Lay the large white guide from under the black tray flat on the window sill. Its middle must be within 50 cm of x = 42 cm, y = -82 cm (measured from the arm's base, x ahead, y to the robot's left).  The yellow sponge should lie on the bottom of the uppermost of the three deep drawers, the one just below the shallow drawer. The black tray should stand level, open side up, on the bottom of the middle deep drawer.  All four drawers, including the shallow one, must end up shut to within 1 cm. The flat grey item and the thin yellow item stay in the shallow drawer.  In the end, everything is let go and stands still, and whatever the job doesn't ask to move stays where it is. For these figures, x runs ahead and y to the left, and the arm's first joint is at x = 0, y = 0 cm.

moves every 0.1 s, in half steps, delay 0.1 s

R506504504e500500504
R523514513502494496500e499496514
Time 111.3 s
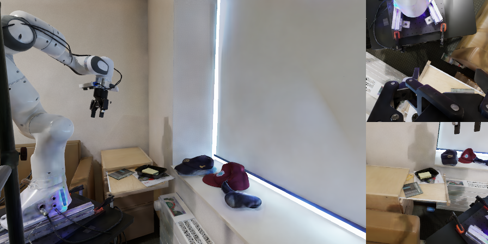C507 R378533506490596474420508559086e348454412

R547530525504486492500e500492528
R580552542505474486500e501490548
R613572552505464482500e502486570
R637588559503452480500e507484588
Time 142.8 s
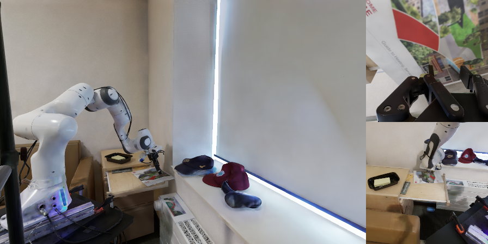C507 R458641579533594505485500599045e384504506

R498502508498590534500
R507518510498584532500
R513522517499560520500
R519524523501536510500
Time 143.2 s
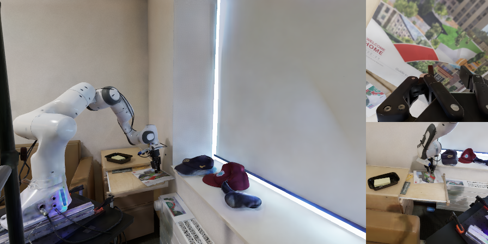C507 R454640576512599491530505595045e387505505

R517524525502518502500
R513520525502510500500
R511516525502508498500
R513510523502506498500
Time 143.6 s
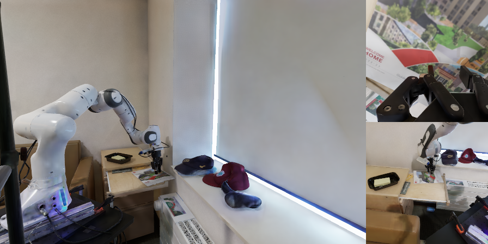C507 R454642576510599490536506593045e390507505

R517506523
R517500523
R513492521
R509490516
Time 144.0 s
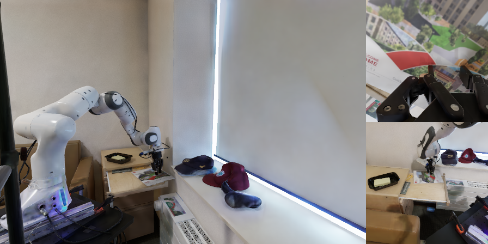C507 R456644578511599490538505592045e390510506

R502490508
R498494502
R496498498
R496500494
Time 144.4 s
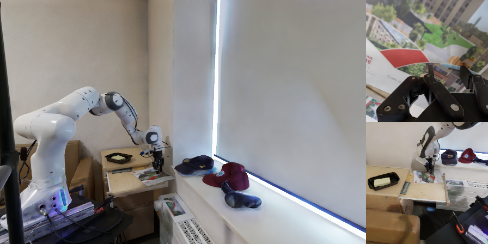C507 R457643580511599491538505592045e391511506

R496500494
R496500496
R496500496
R496500496
R498500494
R498500494
R498498496
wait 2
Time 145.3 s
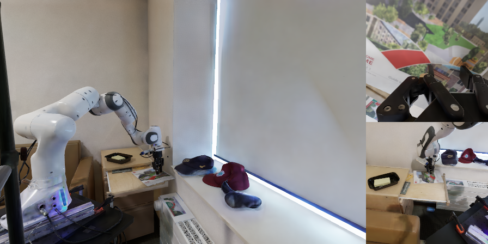C507 R456643579511599490538505592045e391511506

hold
hold
hold
R500496500
R502496498
R502496498
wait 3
